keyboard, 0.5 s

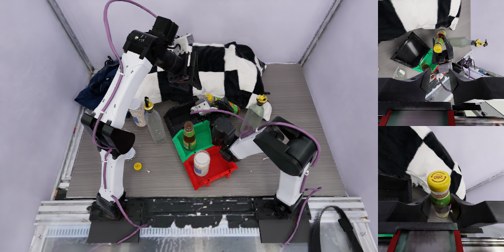R 104 705 512, -6 -3 100, 75 -66 2, 48. L -1 562 476, 61 76 22, 78 -53 -32, 52. Camera 854, -2 87 49, 100 3 0

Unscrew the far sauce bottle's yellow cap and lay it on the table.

R> x19 L> d3 r1 s2 x1
